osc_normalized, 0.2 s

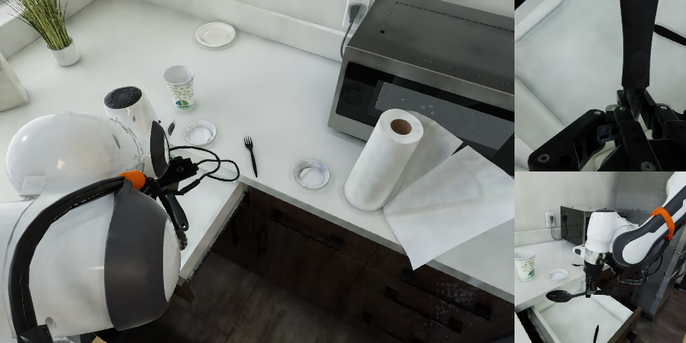R 461 358 13, 9 4 -100, -85 52 -5, 18. Camera 149 -121 799, 50 31 -81, 53 -85 0

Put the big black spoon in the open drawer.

[-0.003, -0.003, -0.162, -0.006, 0.006, -0.001, 1.00]
